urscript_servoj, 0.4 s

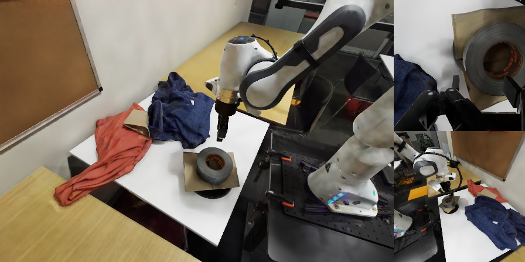R joints -50 -2 46 -150 3 148 -17, 434 -31 218, 0 -1 -100, -18 98 -1, 60. Camera 408 506 719, 15 -71 -69, -96 -28 8
servoj([-0.8659, -0.0425, 0.8028, -2.6133, 0.0447, 2.5890, -0.2996])
rq_move(82)

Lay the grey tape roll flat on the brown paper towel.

servoj([-0.8688, -0.0314, 0.8022, -2.6028, 0.0409, 2.5844, -0.2981])
rq_move(81)
